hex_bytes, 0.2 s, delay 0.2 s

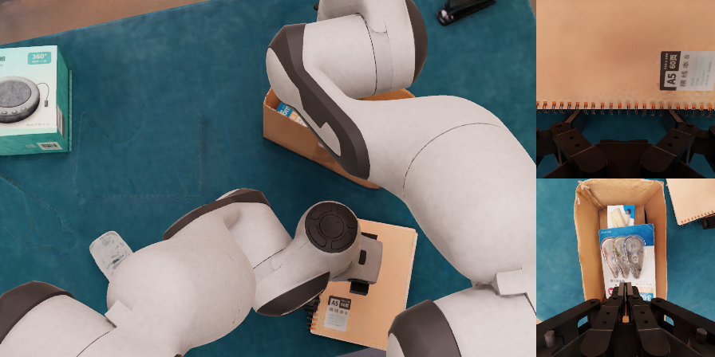R 108 1031 483, 0 100 0, -51 0 -86, 1. L 80 1245 224, 0 100 0, -20 0 -98, 85. Camera 1252, 0 95 30, 100 0 0

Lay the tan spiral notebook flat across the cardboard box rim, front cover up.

800800800800800800FFF8E28257FA8007FA793000
